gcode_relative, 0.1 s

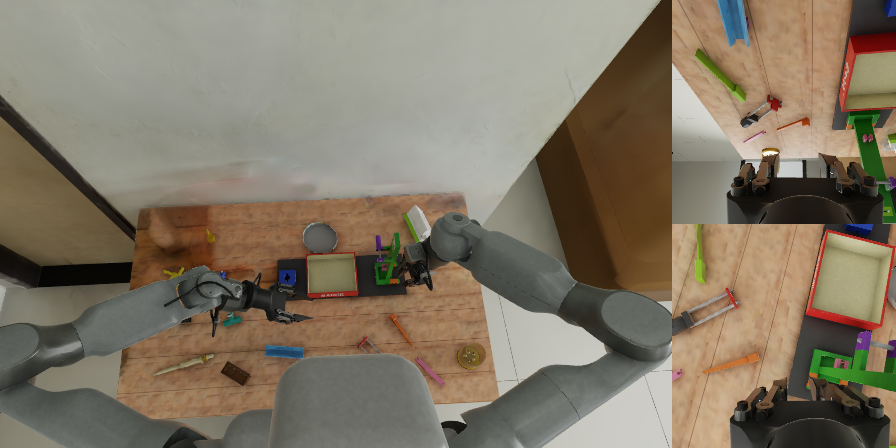R 424 -217 148, 1 21 -98, 96 27 7, 27. L 340 36 198, -3 -78 -62, 100 -4 0, 47. Camera 48 -18 1272, 44 -2 -90, -4 -100 0

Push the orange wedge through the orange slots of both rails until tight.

T1 G91 G1 X-2.9 Y2.2 Z1.1 A-0.7 B-0.1 C0.9 S27.2
T2 G91 G1 X-1.9 Y4.8 Z-3.2 A0.3 B0.1 C0.1 S46.1
